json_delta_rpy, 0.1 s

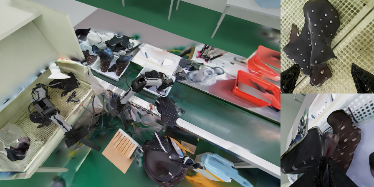R -3 -728 165, 77 -39 -51, -61 -20 -77, 11. L 401 326 170, 3 48 -88, 93 -33 -16, 93. Camera -562 -57 1315, 40 -31 -86, -61 -80 0

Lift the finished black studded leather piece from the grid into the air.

{"right": {"grip": 0.00}, "left": {"position": {"x": 0.0, "y": 0.0, "z": -0.4}, "rotation": {"roll": 0.0, "pitch": 0.2, "yaw": -0.1}, "grip": 1.00}}
